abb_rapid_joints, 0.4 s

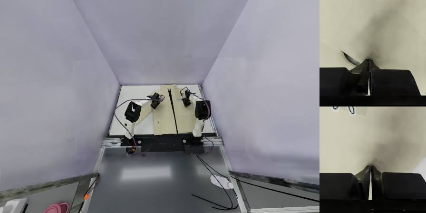R joints 2 116 80 -39 1 -14, 401 -297 25, 26 0 -97, 28 -96 8, 0. L joints -32 121 88 -36 1 13, 384 76 26, 29 -19 -94, -70 -71 -7, 0. Camera -153 16 959, 51 0 -86, -1 -100 -1
T_ROB_R: MoveAbsJ [2.4,115.7,80.1,-39.3,0.8,-14.3], vmax, fine, tool0;
T_ROB_R: g_MoveTo 0.0;
T_ROB_L: MoveAbsJ [-31.9,121.1,87.7,-36.4,0.5,13.1], vmax, fine, tool0;
T_ROB_L: g_MoveTo 0.0;

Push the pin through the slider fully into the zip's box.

T_ROB_R: MoveAbsJ [2.3,114.7,82.2,-44.0,0.6,-14.3], vmax, fine, tool0;
T_ROB_L: MoveAbsJ [-31.8,119.5,89.9,-41.7,0.8,13.2], vmax, fine, tool0;
